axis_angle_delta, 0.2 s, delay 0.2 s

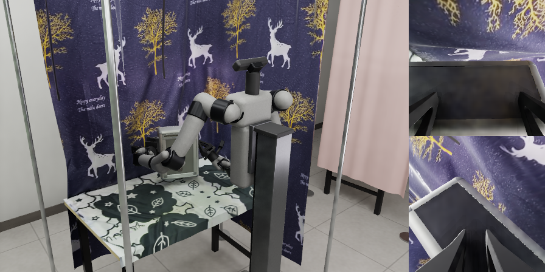R 442 -82 231, 77 24 59, 63 -34 -70, 20. L 532 140 243, 62 -78 -2, 2 -1 100, 84. Camera -1025 1100 959, 72 -60 -34, -64 -77 0

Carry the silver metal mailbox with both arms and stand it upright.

right position: 3.5 4.3 0.8; rotation: 0.10 -0.50 0.86 4.7; gripper: 2.0
left position: 2.2 0.9 0.4; rotation: -0.93 -0.29 -0.23 3.0; gripper: 8.4
